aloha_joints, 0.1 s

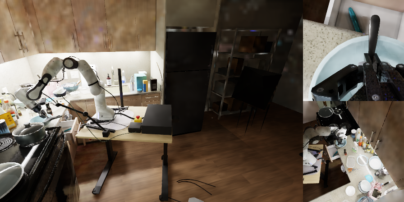R joints 9 26 21 -112 -12 111 3, 442 225 67, -35 -26 -90, -58 82 -1, 9. Camera -669 1399 792, 8 -92 -39, -100 -9 0
[0.162, 0.447, 0.358, -1.952, -0.209, 1.937, 0.049, 0.11]

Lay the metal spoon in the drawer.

[0.087, 0.134, 0.407, -2.237, -0.109, 2.169, -0.138, 0.00]
